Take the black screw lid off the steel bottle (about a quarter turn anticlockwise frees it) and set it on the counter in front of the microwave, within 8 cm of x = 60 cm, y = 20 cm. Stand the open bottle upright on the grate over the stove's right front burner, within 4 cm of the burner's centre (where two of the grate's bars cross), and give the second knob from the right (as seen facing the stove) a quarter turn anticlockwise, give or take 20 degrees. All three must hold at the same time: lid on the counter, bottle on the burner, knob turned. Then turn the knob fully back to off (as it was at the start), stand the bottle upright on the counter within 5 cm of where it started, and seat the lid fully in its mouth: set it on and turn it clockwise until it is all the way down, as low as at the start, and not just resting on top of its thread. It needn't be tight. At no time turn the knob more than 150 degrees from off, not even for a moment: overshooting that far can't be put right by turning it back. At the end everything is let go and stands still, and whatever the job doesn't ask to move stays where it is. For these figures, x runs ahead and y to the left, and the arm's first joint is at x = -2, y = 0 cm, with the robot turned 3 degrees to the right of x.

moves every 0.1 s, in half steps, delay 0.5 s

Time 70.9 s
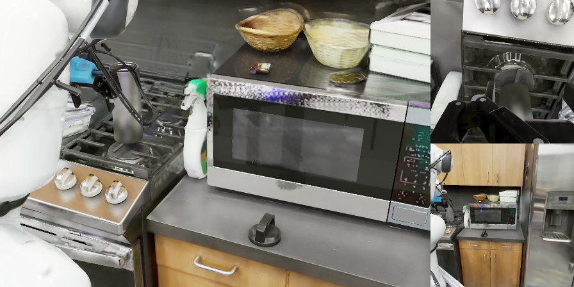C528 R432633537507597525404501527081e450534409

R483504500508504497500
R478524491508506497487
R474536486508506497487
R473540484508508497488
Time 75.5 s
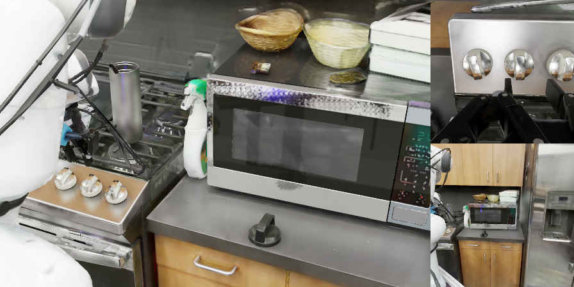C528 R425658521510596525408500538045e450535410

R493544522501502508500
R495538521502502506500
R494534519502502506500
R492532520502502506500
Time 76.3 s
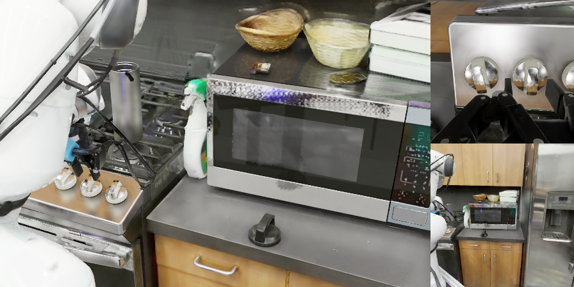C528 R428668521512596523408502539045e452539416

R492520513503502508500
R491518512502502506500
R491516512502502506495
R491516512502502506495
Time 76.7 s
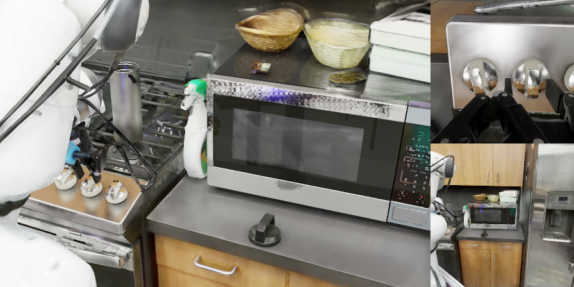C528 R428670522512596523408502539045e452540417

R493516511502500506495
R496512508
R498506505
hold
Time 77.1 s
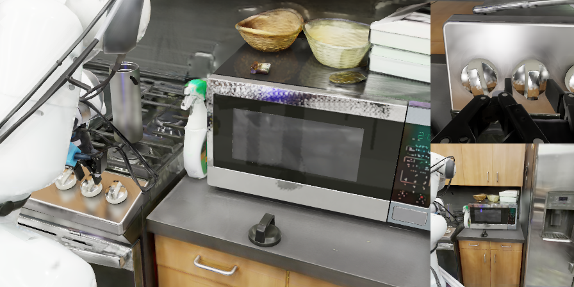C528 R428671523512596523408502539045e453541418

hold
R499496498
R501496497
R501496496
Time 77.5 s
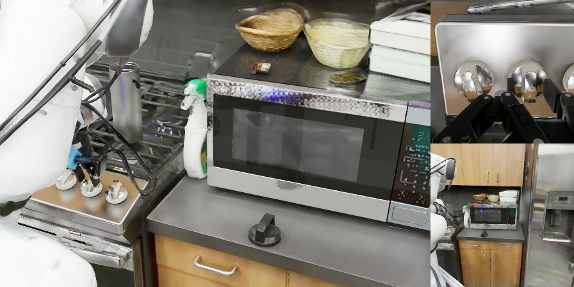C528 R427673524510597524408499539040e453542420

R503496497499500498494
R503496497499500498494
R503496497499500498494
R503496497
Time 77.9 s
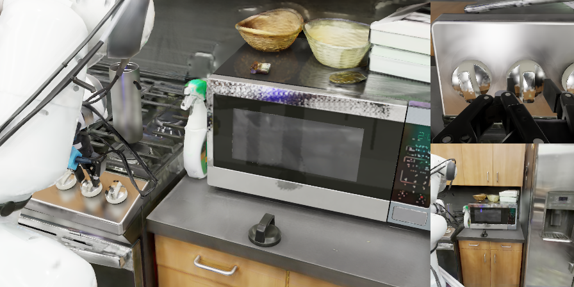C528 R426673524509597524408499539040e453543420

R503496497
R503496497
R503496497
R503496497
R503496497
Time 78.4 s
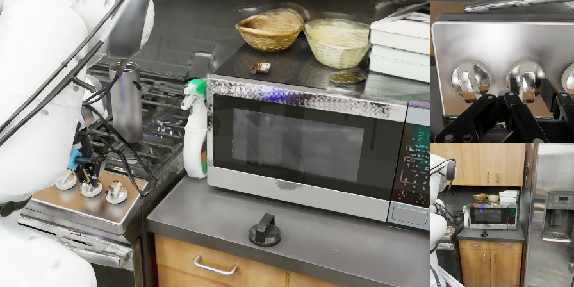C528 R426673524509597524408499539034e453543420

R503496497
R501496497499500498466
R501496497500500500466
R499498498500500500467
R501500496500500500482
R501500497500500500481
R501500497500500500481
R501500497
R501500496
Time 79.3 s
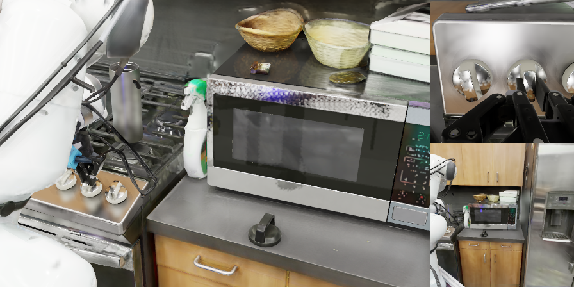C528 R427673524510597524408499539019e453543420

R501500496
R501500496
R501500496
R501500496
R501500496
R501500496
R501500496
R501500496
R501500496
R501500496
R501500496498476494490
R501500496495450487490
R501500496490414478490
R501500496486388473490
R501500496482372468490
R501500497482366466490
R501500497481364464490
R501500497481364464490
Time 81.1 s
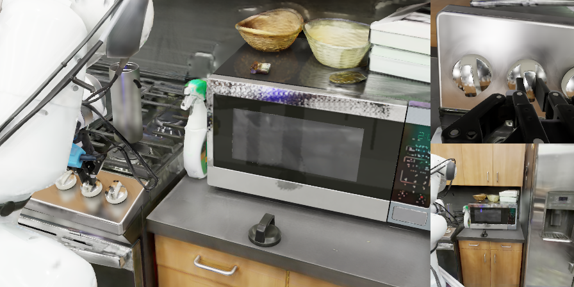C528 R427673524510596525405502531019e453543420

R501500497482380468490
R501500497484398472490
R503500497488434483490
R503500497492464490490
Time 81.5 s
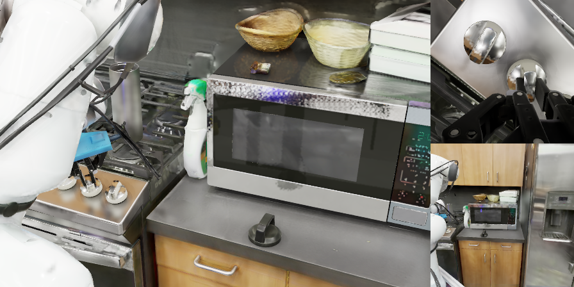C528 R426673525510596525410520461019e457544420

R503498497494486496490e507504502
R503498497495494498490
R503498497495496498490
R503498497
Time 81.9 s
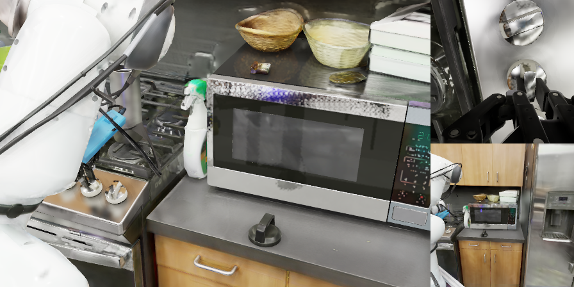C528 R425673525511596525453527416019e460545420

R503498497
R503498497
R503498497498526507490
R503498497500552513490
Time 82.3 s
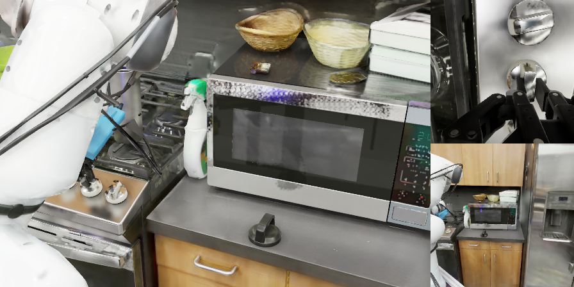C528 R425673525511596525462527412019e461545420

R501498497506592523490
R501498497509618531490
R501498497510636535490
R501500497513642538490
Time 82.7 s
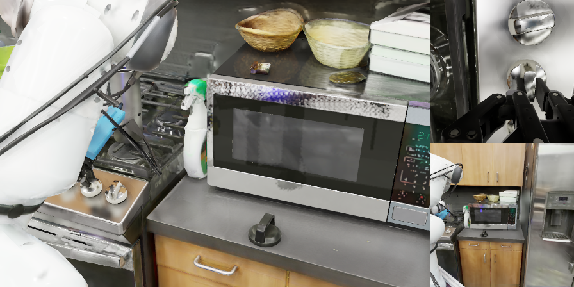C528 R425673525511596525462527412019e461545420

R501500497513644538490
R501500497513644538490
R501500497512628534490
R501500497511610530490
